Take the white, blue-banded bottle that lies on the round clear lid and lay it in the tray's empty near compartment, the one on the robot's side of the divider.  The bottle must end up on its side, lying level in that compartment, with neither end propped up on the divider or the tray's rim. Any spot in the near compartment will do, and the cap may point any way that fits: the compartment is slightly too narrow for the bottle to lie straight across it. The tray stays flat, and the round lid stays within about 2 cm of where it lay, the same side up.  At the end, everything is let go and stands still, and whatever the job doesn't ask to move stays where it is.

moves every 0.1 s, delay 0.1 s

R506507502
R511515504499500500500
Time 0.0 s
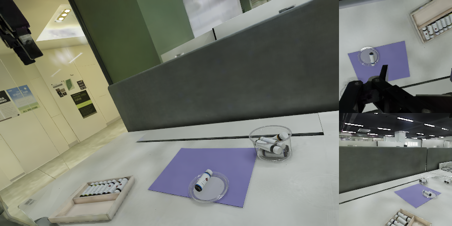C515 R437477343500598520429486569083e382423224

R524530509498499500500
R535543512497498499500
R547558515496497499500
R554568517495497499500
R557574518495497499500
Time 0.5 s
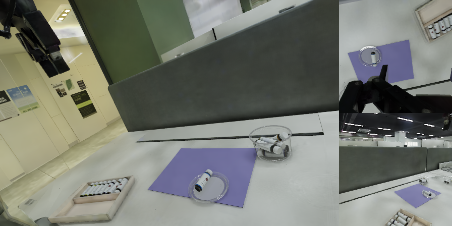C515 R445489347499598518429487569083e386419231

R558575519494497499500
R557576519494496499493
R556576520494496499493
R556576520494496499489
R556575521494496499494
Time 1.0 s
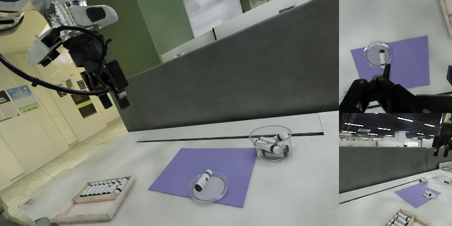C515 R464517353499599512427491568075e401411253

R555576522494496499489
R554577522494496499494
R552580521494496499490
R550582520494496499494
R544579518495496499491
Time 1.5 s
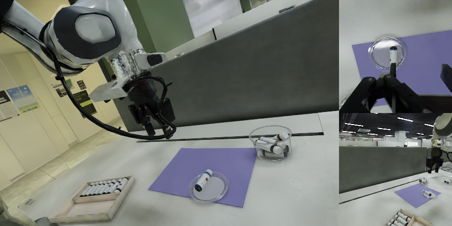C515 R480546359499600505426496567059e420414280

R538574516496496498495
R529562513497496498500
R522551510498497499500
R516535507
R513522505
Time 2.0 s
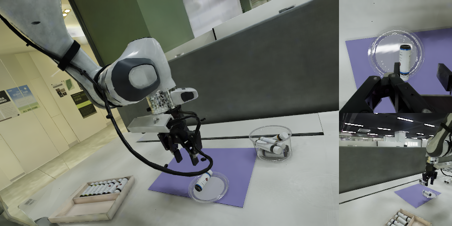C515 R489572362499600500424499565052e435425299

R511510504
R508503503
R507499502
R506498502
R506498501
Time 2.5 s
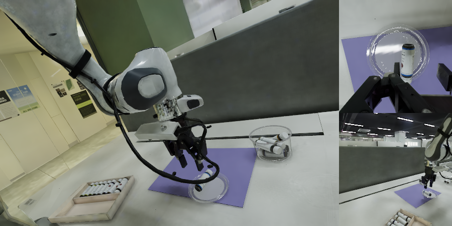C515 R491576363499600499424500565052e438429302

R505498501
R504498500
R503499500
hold
hold
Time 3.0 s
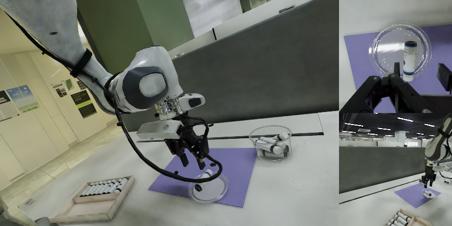C515 R492576363499600500423500564052e438429302

hold
hold
hold
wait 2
R504514501500502500500
R507527503500504500500
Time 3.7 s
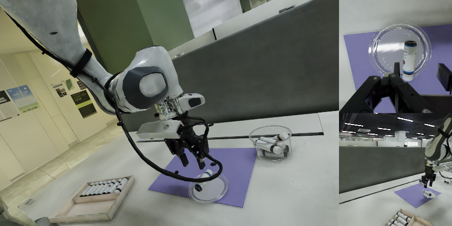C515 R492576364500600500423500564052e439429303

R507536503500503500500
R505541503500503500500
R502537504
R500530504
R500521504
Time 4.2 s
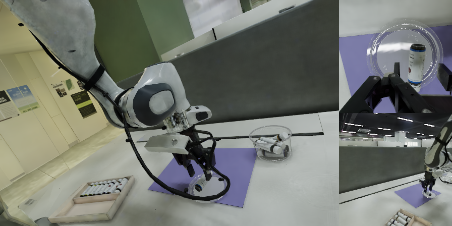C515 R494587363500600500424500564052e443435307

R500514503
R500508502
R500505502
R500502502
R499501502
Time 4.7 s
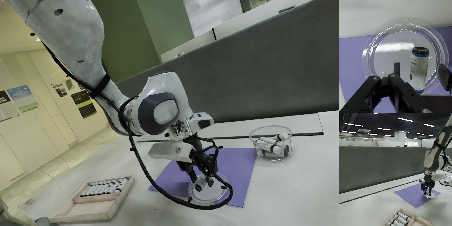C515 R494592363500600500423500564052e445438310

R499501502
R499501501
R499501501501503500460
R499501501501503500460
R499501501500502500460
R498501500500501500461
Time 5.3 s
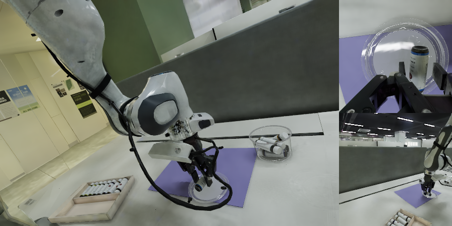C515 R494592364500600500425500566035e445439310

R499500500500500500470
R499500500500500500477
R499500500500500500477
R499500500500500500477
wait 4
R497491500
R494483500
R479471502
R464460502500502500490
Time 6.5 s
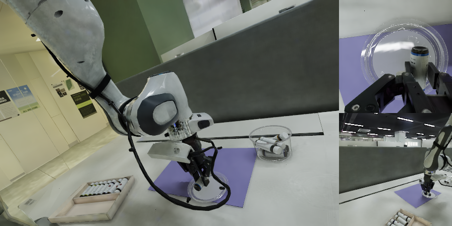C515 R493592365500600501425500566023e444438310

R441456501499512501490
R425456499499521501490
R414463497498527501490
R410469495498530501490
R411476494498531501490
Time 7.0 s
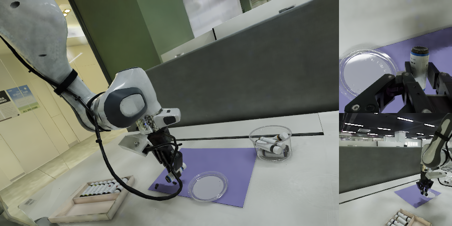C515 R471582371500600502440499580023e431429308

R414480494499532501490
R417484495499532500490
R419486497500532500490
R420489499500532499490
R420491500500533499490
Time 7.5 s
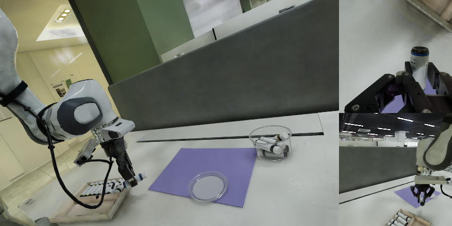C515 R436578373500600500476500597023e414424306

R421494501500533499490
R421496503501532500490
R430499503501529500490
R439501502501526500490
R456504502500517499490
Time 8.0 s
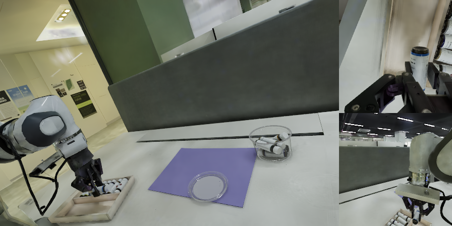C515 R403578375500600500515500599023e401423305

R469507503500510499490
R486506505500505499490
R498504505500503499490
R504501505
R505499504
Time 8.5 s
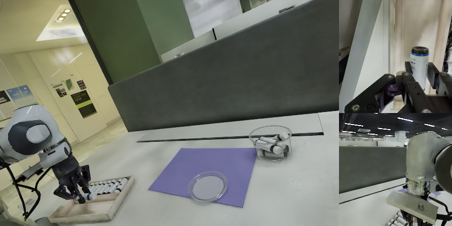C515 R392580375500600500525500597023e395424306

R503498504
R502498503
R501499502
hold
hold
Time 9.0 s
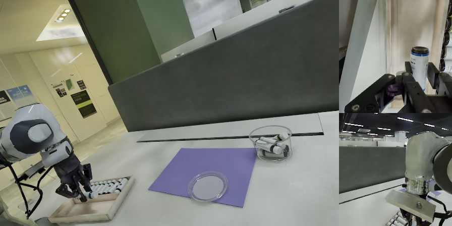C515 R393580376500600501527499596023e395425306

hold
hold
R500510500
R500517500
R500518501
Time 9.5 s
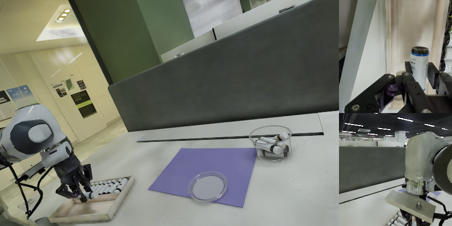C515 R393581376501600500527499596023e395425307

R499520502
R498519503
R498518503
R499516503
R499514504
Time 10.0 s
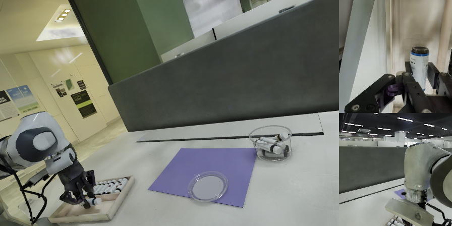C515 R393587375502600499527501596023e393429311

R500509504
R500508503
R500508502
R499509501
R499508501
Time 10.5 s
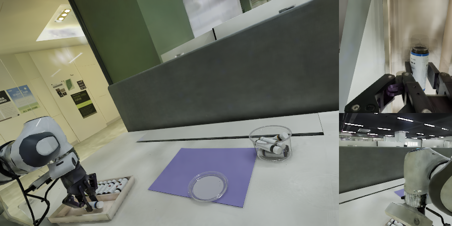C515 R393591375502600499528501596023e392431314

R499505501
R500503502
R500501502
R500500503
R499500502
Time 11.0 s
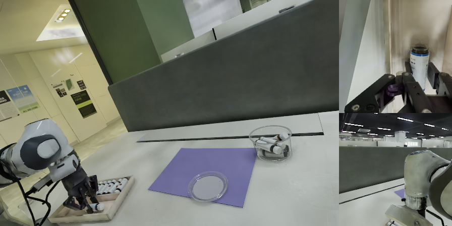C515 R393592375502600499528500596023e392432315

hold
hold
hold
hold
hold
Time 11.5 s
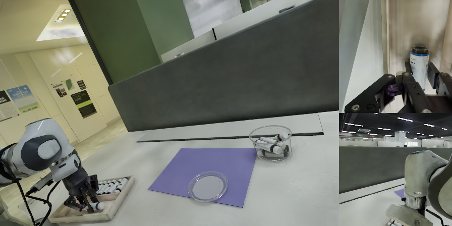C515 R393592376500600500527500596023e393433316

R500500499500501500514
R501499499500501500511
R501499499500500500511
hold
hold
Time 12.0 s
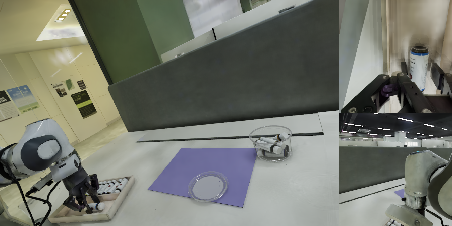C515 R393592376500600500527500596034e394432315

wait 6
R500492499
R500484499
R500467499
R500452498
R500438496498500500524
R499431494498500500524
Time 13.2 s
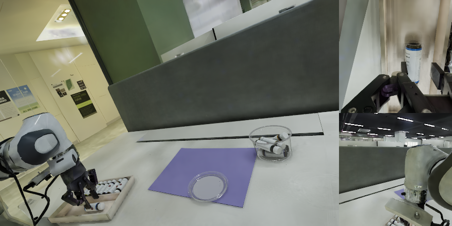C515 R393586377500600502526498596036e395429311

R498437492498501499540
R499446490498502499537
R499466489498502499529
R499482490498502499520
R500493491498502498512
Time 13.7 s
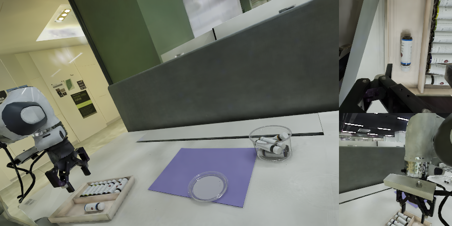C515 R393566378498600502525498597076e398419296

R501498493498502498500
R501499495498502498500
R500498497498503498500
R500497498498502498500
R499497499
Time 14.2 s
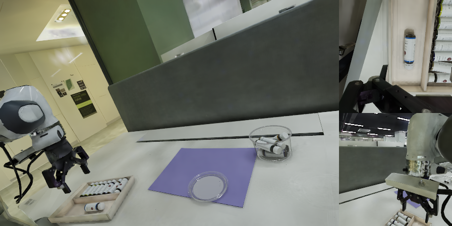C515 R393566376499600501526499597083e399418295

R499497501
R500498502
R501499502
R501500502
hold
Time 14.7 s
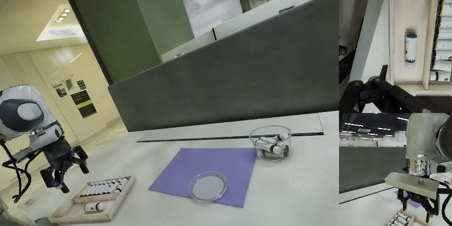C515 R393565375500600500527500596083e398418294

hold
hold
hold
hold
hold
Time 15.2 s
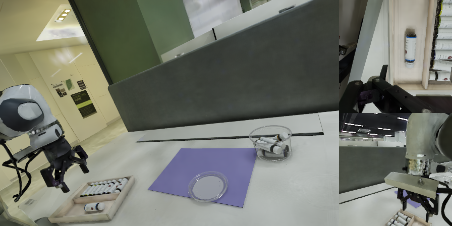C515 R393565376500600500527500596083e399418294

hold
hold
hold
hold
hold
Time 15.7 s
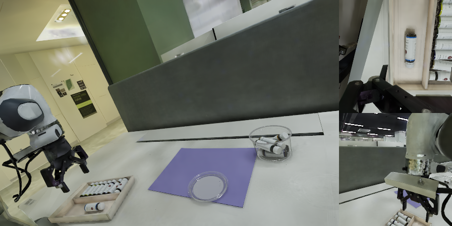C515 R393565376500600500527500596083e399418294

hold
hold
hold
hold
hold
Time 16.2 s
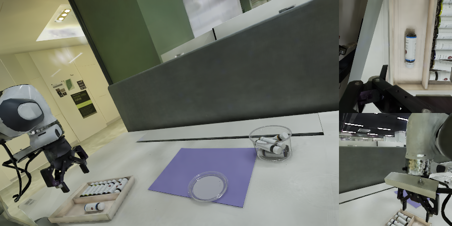C515 R393565376500600500527500596083e399418294

done
